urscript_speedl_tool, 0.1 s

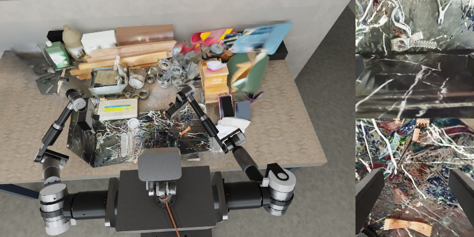R -43 1157 685, -13 96 23, 72 -7 69, 49. L -505 1073 566, -1 100 -2, 10 -2 -100, 82. Camera 1272, -2 87 49, 100 2 0

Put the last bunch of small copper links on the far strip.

halt
